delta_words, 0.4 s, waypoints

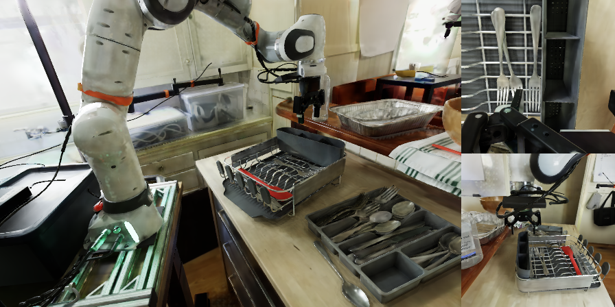R 268 288 826, 1 100 -2, 82 0 58, 84. Camera 507, -5 43 90, 99 11 0

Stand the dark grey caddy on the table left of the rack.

R right 1 down 3 away 6 tipaway 1 tipleft 1
